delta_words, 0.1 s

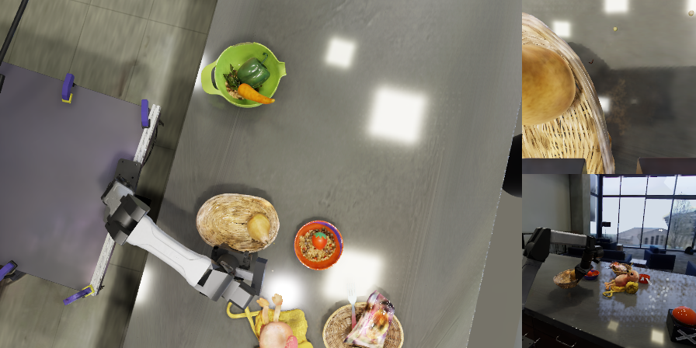R -102 1347 -67, 24 91 33, -18 37 -91, 5. Camera 1439, 0 100 10, 100 0 0

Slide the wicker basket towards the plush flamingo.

R left 7 down 15 near 24 tipleft 1 close 5
